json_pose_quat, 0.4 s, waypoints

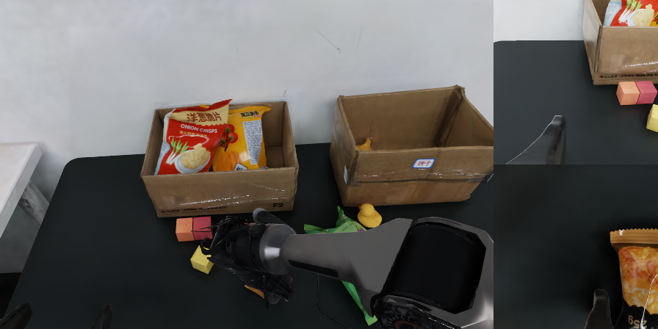R 304 30 19, 19 -19 -96, -66 -75 2, 58. L 174 282 222, 93 -8 -35, -7 -100 4, 100. Camera 21 44 656, 67 2 -74, -1 -100 -4
{"right": {"position": [0.304, 0.030, 0.019], "rotation": [0.056, 0.928, -0.346, 0.125], "gripper": 0.058}, "left": {"position": [0.174, 0.282, 0.222], "rotation": [0.038, 0.822, -0.016, 0.568], "gripper": 0.100}}

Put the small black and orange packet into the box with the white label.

{"right": {"position": [0.306, 0.027, 0.017], "rotation": [0.054, 0.927, -0.350, 0.124]}}
